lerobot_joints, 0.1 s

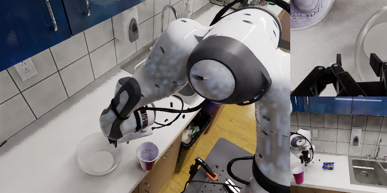R joints -1 23 3 -136 23 162 3, 514 21 89, 7 15 -99, 42 89 16, 52. Camera 130 334 881, 44 -54 -72, -78 -63 0
{"j1.pos": -1.1, "j2.pos": 22.9, "j3.pos": 2.9, "j4.pos": -136.2, "j5.pos": 23.3, "j6.pos": 161.9, "j7.pos": 2.8, "grip.pos": 59}

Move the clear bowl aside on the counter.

{"j1.pos": -1.1, "j2.pos": 24.7, "j3.pos": 3.3, "j4.pos": -135.4, "j5.pos": 23.7, "j6.pos": 163.0, "j7.pos": 2.5, "grip.pos": 60}
